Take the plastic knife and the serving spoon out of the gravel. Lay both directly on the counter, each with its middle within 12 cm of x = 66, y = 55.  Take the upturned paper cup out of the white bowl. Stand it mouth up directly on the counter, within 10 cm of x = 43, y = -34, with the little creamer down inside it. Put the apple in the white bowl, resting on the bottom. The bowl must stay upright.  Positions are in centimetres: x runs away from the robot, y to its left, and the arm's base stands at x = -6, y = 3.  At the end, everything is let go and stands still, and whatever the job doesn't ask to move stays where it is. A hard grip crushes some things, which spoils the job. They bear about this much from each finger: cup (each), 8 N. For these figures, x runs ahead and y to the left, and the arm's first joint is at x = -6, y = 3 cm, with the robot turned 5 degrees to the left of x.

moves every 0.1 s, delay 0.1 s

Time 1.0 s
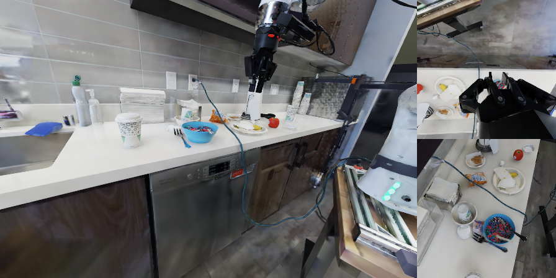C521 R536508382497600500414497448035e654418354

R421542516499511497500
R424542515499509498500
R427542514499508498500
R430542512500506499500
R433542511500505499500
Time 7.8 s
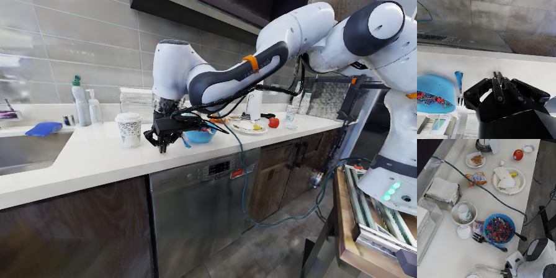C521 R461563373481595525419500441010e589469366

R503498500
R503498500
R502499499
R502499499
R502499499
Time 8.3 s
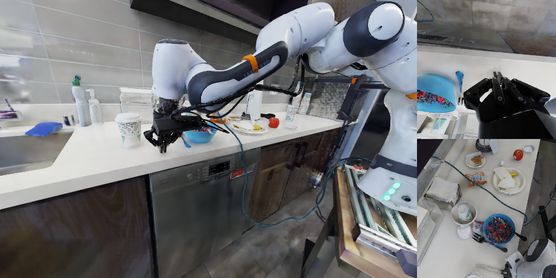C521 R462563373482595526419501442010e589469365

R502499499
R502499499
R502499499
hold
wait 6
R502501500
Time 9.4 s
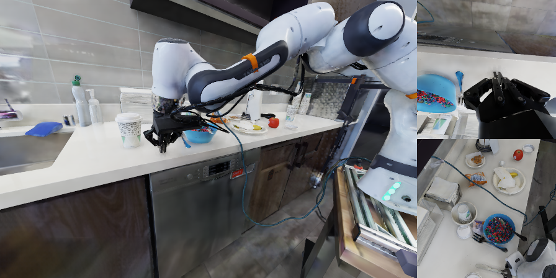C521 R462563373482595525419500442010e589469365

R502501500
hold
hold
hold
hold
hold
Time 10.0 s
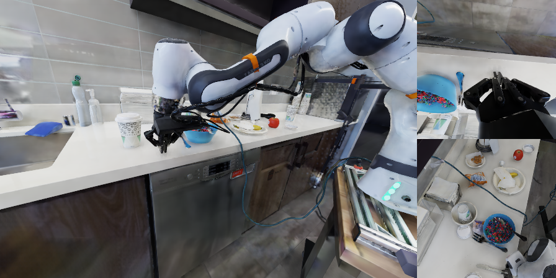C521 R462563373483595525419501442010e590469365

hold
R500500501499500501527
R500500501499500501527
R499500501499500501525
R498500499500500501515
R498492498500499501505
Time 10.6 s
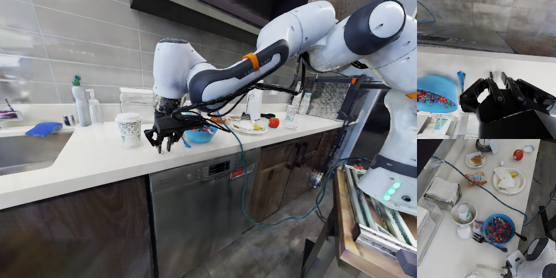C521 R463563374483595525419501442034e590468366

R498483497
R498462496
R500444495
R510429497498502499500
R519421500497504497500
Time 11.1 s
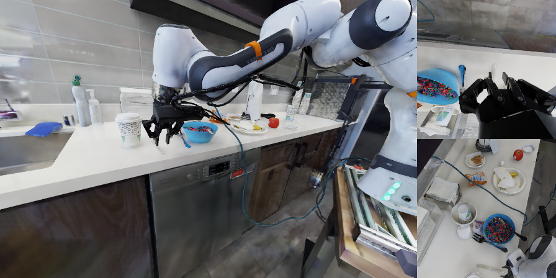C521 R462550373481595525419499442036e593462366

R541436511493510495500
R559455521490514494500
R575479530487518492500
R585495535486521492500
R589503535486523492500
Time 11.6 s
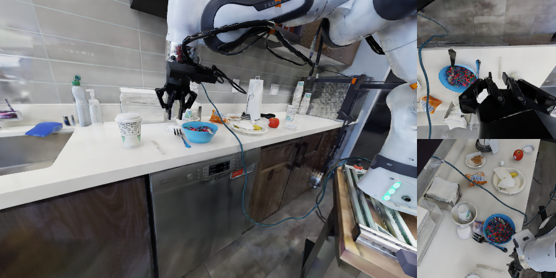C521 R478532381490598514411497455036e604446370

R589505531487524492500
R576514523489521494500
R562522517491518496500
R538532507495512499500
R519540500497508501500
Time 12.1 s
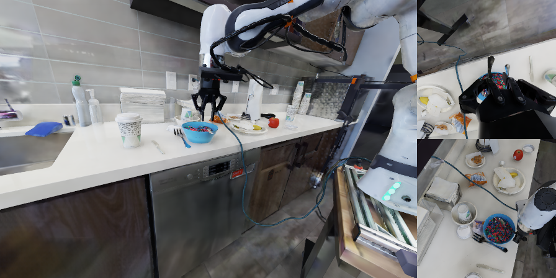C521 R506537394502600501403502477036e617435375

R504536495499505502500
R497529494500503502500
R491516496500503502500
R489508499501503502500
R488503500501502502500
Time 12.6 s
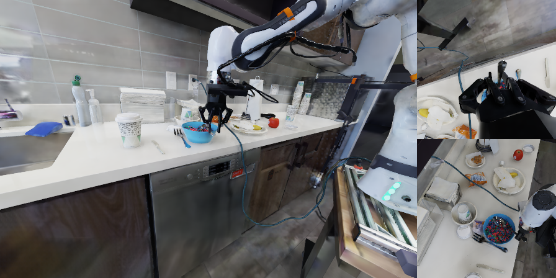C521 R510547392502600499402502479036e618434376

R487503500501502502500
R488503500501502502500
R488503500
R489503500
R491503500
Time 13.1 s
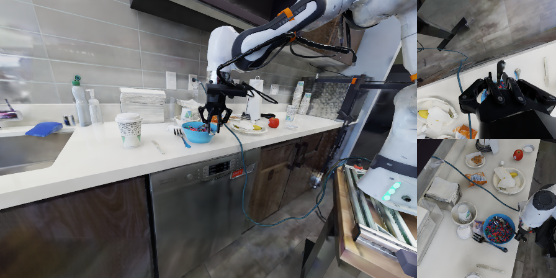C521 R509547392500600499402500481036e618434376

R492502501
R494501502
R496499503
R498498502
R500497501
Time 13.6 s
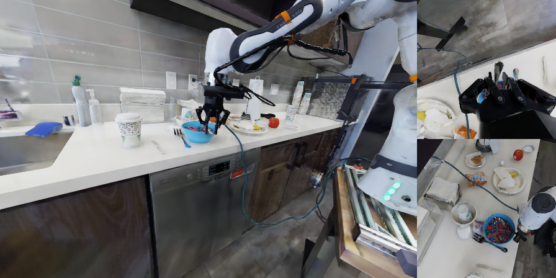C521 R506548392500600500402500481036e616435376

R501498501
R502498500
R503499500
R503499500
R503499500
R503499500
R503499500
R503499500
R503499500
R503499500
R502499500
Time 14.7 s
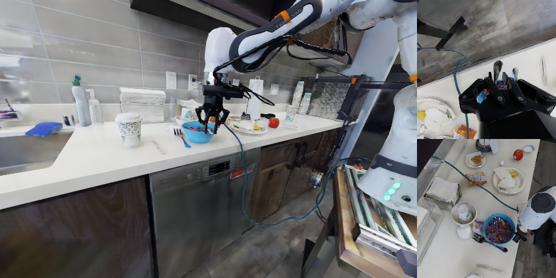C521 R506548392500600500402500481036e616435376

hold
hold
R502498500500500500464
R502498500500500500464
R502499500500500500468
R502499500500500500479
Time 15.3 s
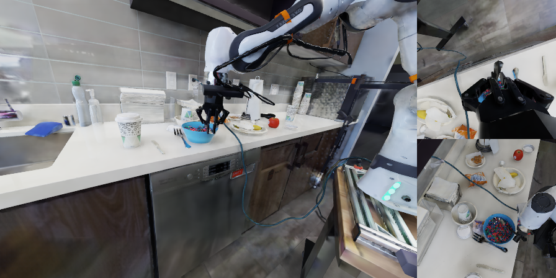C521 R507548392500600500402500481020e617435376

R502500500500500500483
R502500500500500500483
R502492498501500500483
R502484497
R502467494504501501490
R502454491505501501490
R494446487508499502490
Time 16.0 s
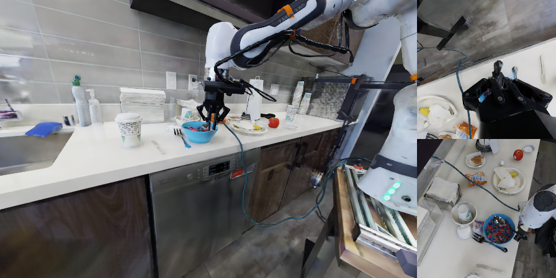C521 R507543392500600501402501481018e618434375

R487444485509497503490
R462464484510490504490
R440486484511484504490
R423507485511480504490
R411522486510477503490
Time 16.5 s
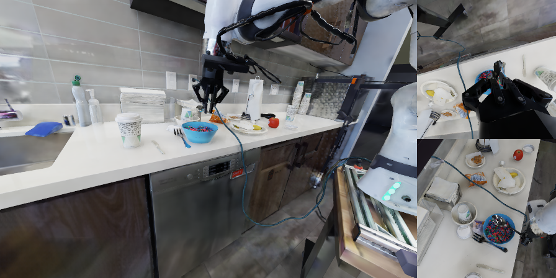C521 R500526387495599515404499471018e620432370

R413536491508478502490
R417545496507480502490
R434552502505484502490
R446556505503488502490
R459557506501492502490
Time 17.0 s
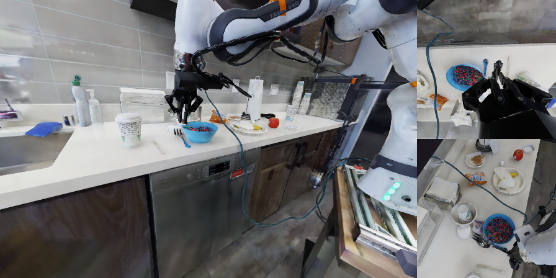C521 R476539384489597523413502450018e602448370

R467556507500494503490
R473554506500495503490
R476552506500496503490
R479542503500496503490
R480534502500496503490
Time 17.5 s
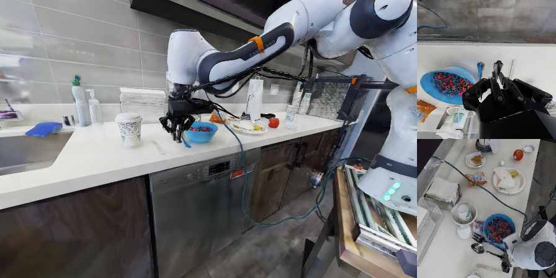C521 R472558387489597523414502448018e595459371

R481521500500497503490
R482512499501497503490
R483507498501497503490
R485505498501497503490
R487506498500497503490
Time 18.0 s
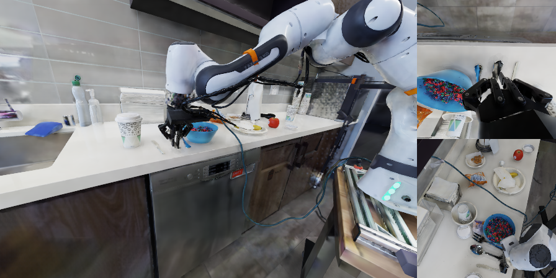C521 R470561387488597523415502448018e593463371

R488507498500497503490
R489507499500497502490
R492506499
R494504499
R497501500
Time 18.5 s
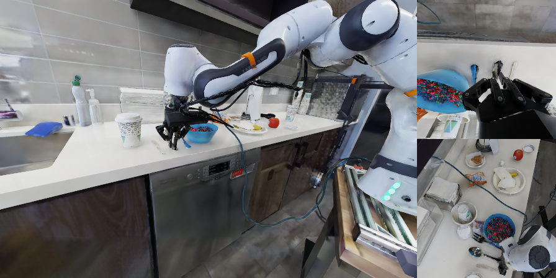C521 R467563386486596523416500446018e592465371

hold
R501498501
R501498500
R502499500
R502499500
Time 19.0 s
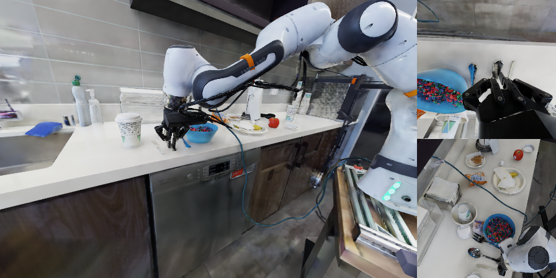C521 R467563387485596523416500446018e592466371

R503499500
R503499500
R503499500
R503499500
R503499500
R503499500
R503499500
R503499500
R503499500
R503499500
R503499500500500500516
R502500500500500500516
R502500499500500500516
R501501499500500500507
R501493499
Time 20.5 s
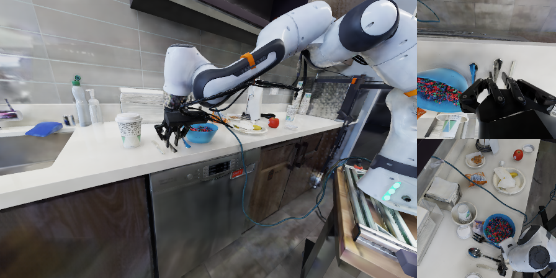C521 R467562387485596523416500446034e592464371

R500484499
R500462498
R501444497
R506432501503493496540
R509427503505486493540
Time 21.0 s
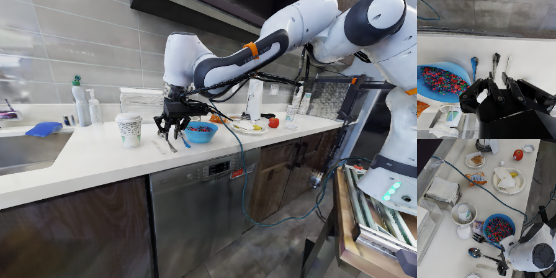C521 R467550388484595525417501444037e594460370

R512441509509478490540
R512458514512473488540
R512472518514469487532
R512481520515468486522
R513483522516467486513
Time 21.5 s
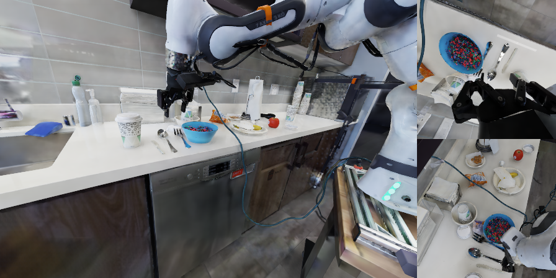C521 R470531393485593535440520422085e600451369

R515480522516467486500
R515477522517466486500
R515475521517466486500
R514475521516466487500
R512477521516466487500
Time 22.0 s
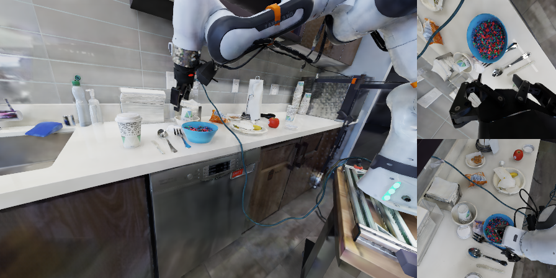C521 R475523403484586548481545413088e604445369

R509480522516466487500
R508483523516466486500
R505487525516466484500
R503489526516467483500
R500493529517468482500
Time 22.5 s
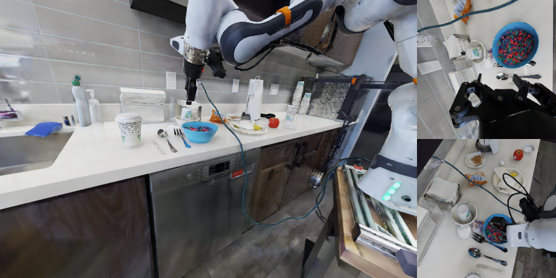C521 R480516414479578558526562426088e610439371

R498496531517469482500
R495500534518471481500
R493503536519472480500
R490506538519473479500
R487510539520474478500
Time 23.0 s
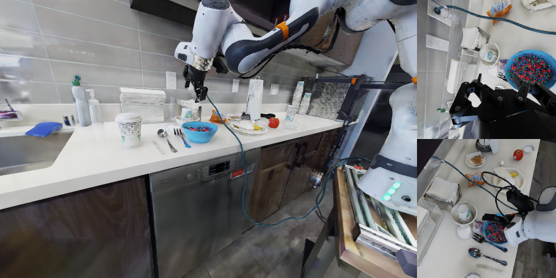C521 R482515428477569568564564458088e611439373

R483514540520475478500
R481517542520475478500
R479518542520476478500
R477517543520476478500
R475515544520476478500
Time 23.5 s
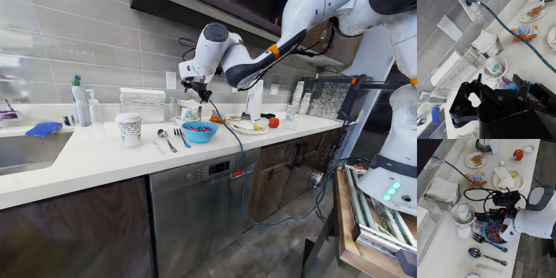C521 R482520444475557578589545495088e609442376

R474514544520476478500
R473515544520476478500
R473516543520476479500
R471521539518480481500
R469525536515483484500
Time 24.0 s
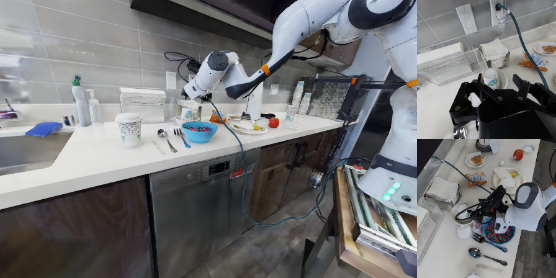C521 R481525460468545584595514529088e605448381

R468524527511488489500
R468522520508491493500
R471514511505493497500
R474508505503495500500
R477503502501496501500
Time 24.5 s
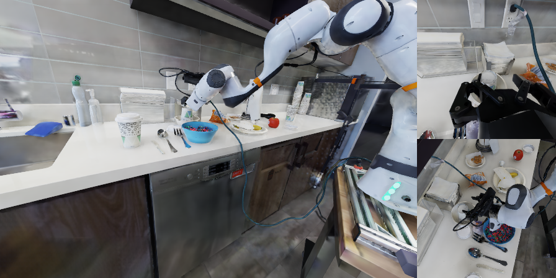C521 R478532468466541585593499537088e601455384

R479500501501497502500
R480501500501497502500
R481502500500497502500
R483502500500498502500
R486498501
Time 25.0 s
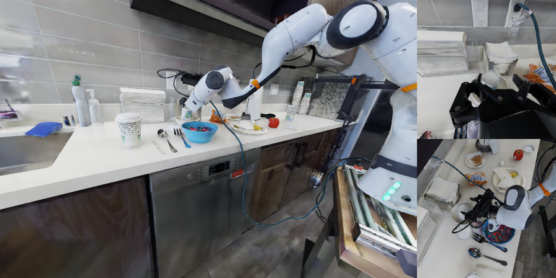C521 R475533468465540584592498539088e600457384

R490494501
R494492501
R497494500
R500496500
R502499499
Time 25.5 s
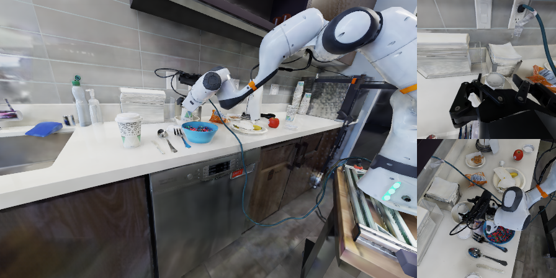C521 R472532468463539584592500540088e599460385

R503501499
R503502499
R503502499
R502504500
R500506502
R500506503
R499507504
R497507506
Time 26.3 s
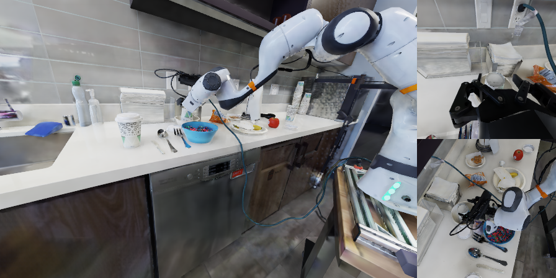C521 R472533468463539584592500540088e599461385

R496506507
R495506508
R495507508
R495507507
R495508506500500500479
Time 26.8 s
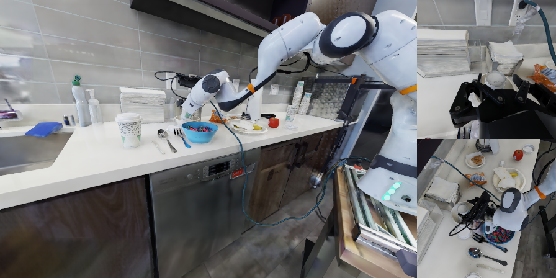C521 R471536469463539584592499540088e598463386

R496509505500499500479
R497508504500499501483
R497508504500500501494
R497508505
R497507505
